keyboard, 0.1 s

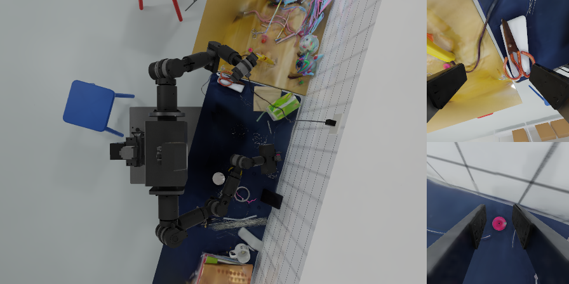R 421 1949 -136, 71 70 7, 10 1 -100, 34. L 182 1862 330, -8 100 2, -67 -4 -74, 86. Camera 1990, 2 100 -3, 100 -2 0

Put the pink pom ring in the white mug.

R> f2 s1
